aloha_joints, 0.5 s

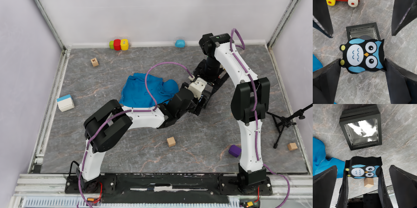R joints 16 128 122 -84 2 56, 389 -165 113, -1 -3 -100, -64 -77 2, 84. L joints -56 117 70 23 -14 -5, 348 -132 94, 71 -59 -39, -65 -76 -1, 66. Camera -167 9 953, 49 3 -87, 1 -100 -3
[-0.973, 2.040, 1.228, 0.407, -0.250, -0.090, 0.77, 0.278, 2.241, 2.128, -1.471, 0.029, 0.978, 0.99]

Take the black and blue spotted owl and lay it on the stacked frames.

[-0.973, 2.040, 1.228, 0.407, -0.250, -0.089, 0.62, 0.316, 2.183, 1.952, -1.353, 0.036, 1.011, 1.00]
